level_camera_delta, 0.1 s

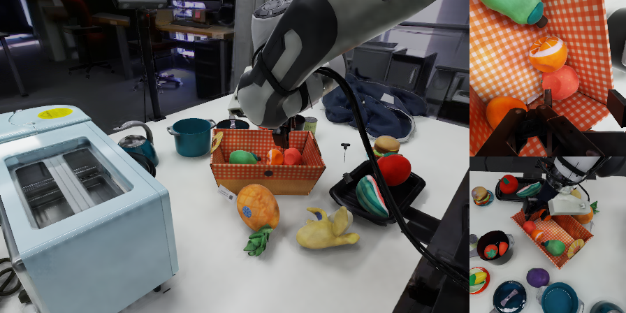R 137 339 664, 22 88 41, 31 -46 83, 62. Camera 454, 0 52 86, 100 0 0

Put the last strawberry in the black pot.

R500504491503505500500
